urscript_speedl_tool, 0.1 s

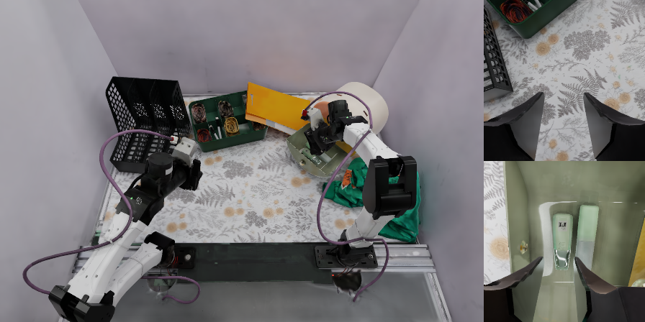R 261 851 567, -35 85 39, 74 0 67, 34. L -169 743 416, 38 49 78, 90 0 -44, 45. Camera 955, -2 86 52, 100 2 0

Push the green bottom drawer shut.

speedl(in_tool([0.096, -0.047, -0.020, -0.79, -0.11, -1.11]), a=5) # right
rq_move(180) # right
speedl(in_tool([0.000, 0.000, 0.000, 0.00, 0.00, 0.00]), a=5) # left
rq_move(125) # left
